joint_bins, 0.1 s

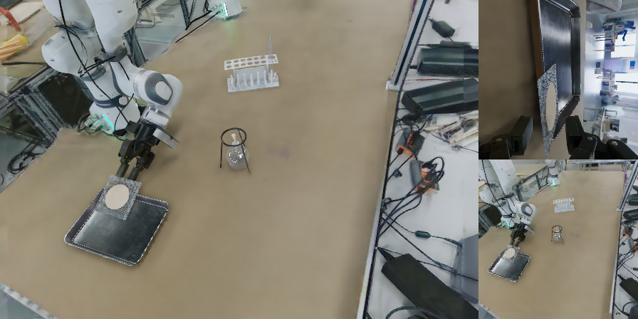R joints -5 15 -3 -162 -92 114 86, 251 -261 47, -7 -91 -41, 0 -41 91, 40. Camera 883 -588 737, -34 56 -75, 91 41 -11

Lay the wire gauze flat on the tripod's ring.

127 128 127 128 126 128 128 159
